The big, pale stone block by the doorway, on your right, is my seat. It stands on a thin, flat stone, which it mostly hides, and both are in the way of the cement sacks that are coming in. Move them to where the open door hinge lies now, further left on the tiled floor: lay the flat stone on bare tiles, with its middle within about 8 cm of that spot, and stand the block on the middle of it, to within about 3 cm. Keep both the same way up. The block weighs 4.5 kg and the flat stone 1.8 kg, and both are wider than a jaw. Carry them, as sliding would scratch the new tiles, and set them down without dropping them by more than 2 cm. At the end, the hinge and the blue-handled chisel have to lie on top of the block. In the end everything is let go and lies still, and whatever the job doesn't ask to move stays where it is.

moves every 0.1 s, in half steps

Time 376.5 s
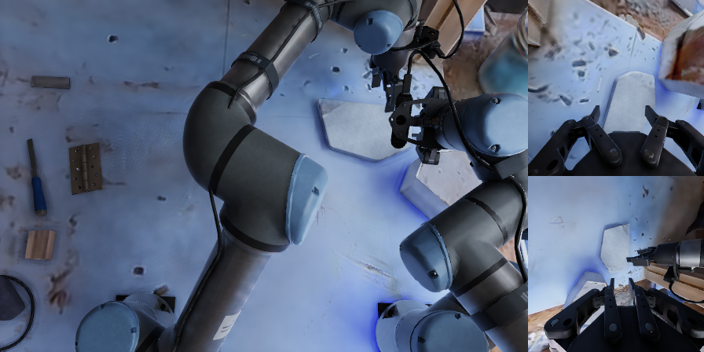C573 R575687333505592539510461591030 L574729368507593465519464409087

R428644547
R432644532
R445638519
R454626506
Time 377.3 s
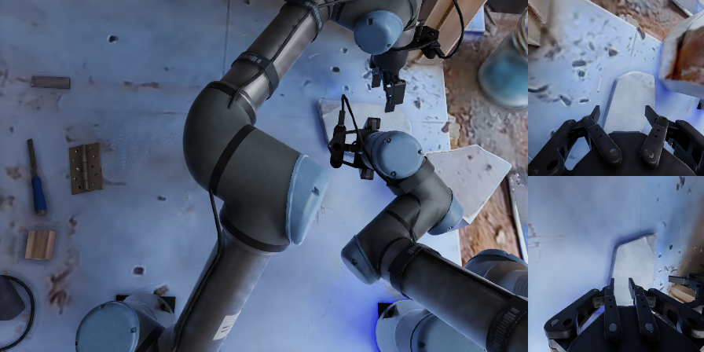C573 R559728337505592539510461592030 L574729368507593465519464409087

R496516498
R499504498
hold
hold
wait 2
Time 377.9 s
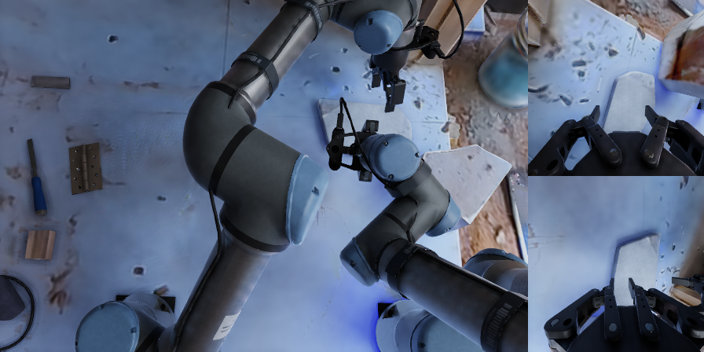C573 R559729337505592539510461592030 L574729368507593465519464409087

R499502503 L498502501500500500460
L498504501500500500460
R498506501 L499506503500500500460
R500504500 L498506501500500500462
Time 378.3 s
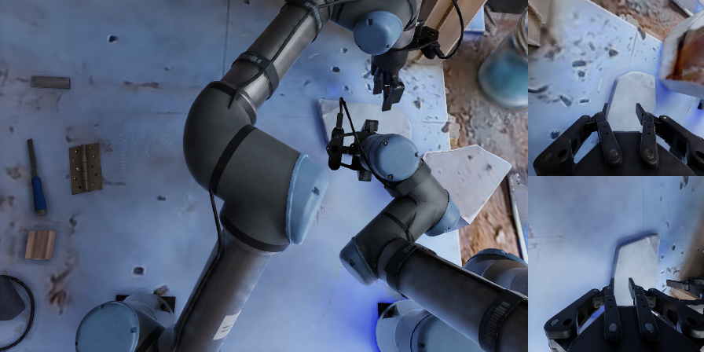C573 R559729337505592539510461591030 L574729368507593465519464409051

R500506500 L499506503500500500476
R498504501 L499504503500500500487
R498506501 L499504503
R498506501 L497506502
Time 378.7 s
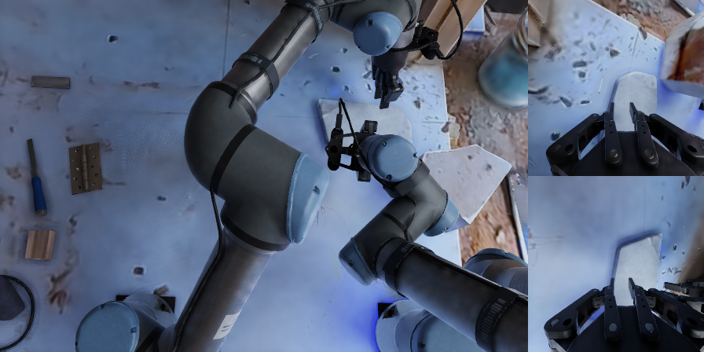C573 R558730337505592539510461591030 L574730369507593465519464409033

R498506501 L497506502
R500506500 L497506502
R498504501 L498506501
R498504501 L499506503
